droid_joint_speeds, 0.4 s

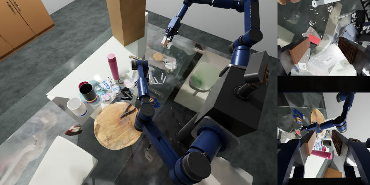R joints 13 10 -91 -15 -68 32, 460 -222 398, 0 88 -48, 23 46 86, 35. L joints -4 99 -28 80 -71 -1, 509 -14 62, 13 -7 -99, 76 64 6, 61. Camera 169 532 1066, 28 -42 -86, -83 -56 0

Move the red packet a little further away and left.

[0.00, 0.00, 0.00, 0.00, 0.00, 0.00, 0.52, 0.08, 0.37, 0.46, -0.03, 0.04, 0.46, 0.13]
